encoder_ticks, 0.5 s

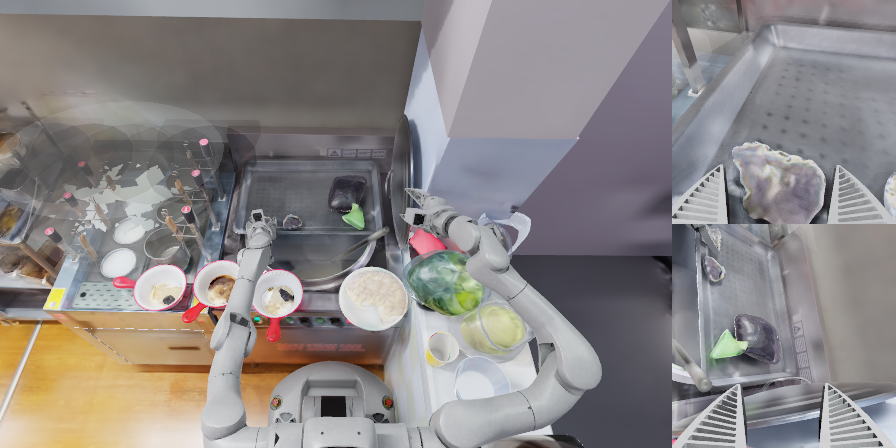R joints 21 -79 -75 -121 21 -35 41, 685 -219 432, 75 33 -57, 63 -14 76, 70. L joints 20 14 28 -42 -45 33 23, 857 292 78, 77 15 -62, 20 -98 2, 92. Camera -94 25 1429, 57 -2 -82, -1 -100 2
2293,1155,1189,674,2291,1646,2514,70,2272,2211,2365,1567,1538,2420,2306,92

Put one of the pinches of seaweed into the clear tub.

2293,1155,1189,674,2291,1646,2514,71,2257,2198,2377,1607,1552,2398,2298,67
